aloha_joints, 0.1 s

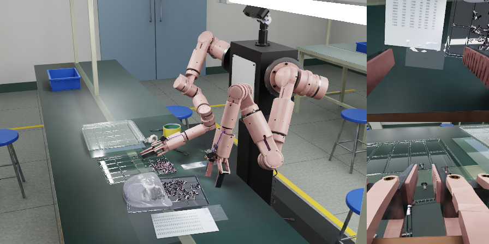R joints -46 116 19 -49 -36 83 99, 493 -57 30, 93 -10 -34, -10 -99 0, 19. L joints -111 -74 101 -140 -31 137 -49, 381 446 121, 25 2 -97, 0 -100 -2, 81. Camera 935 1677 837, -32 -88 -34, -94 34 0
[-1.929, -1.291, 1.763, -2.449, -0.540, 2.384, -0.858, 1.00, -0.800, 2.022, 0.339, -0.847, -0.624, 1.456, 1.735, 0.23]

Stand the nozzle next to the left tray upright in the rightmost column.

[-1.929, -1.291, 1.763, -2.449, -0.540, 2.384, -0.858, 1.00, -0.802, 2.045, 0.342, -0.800, -0.645, 1.447, 1.756, 0.23]
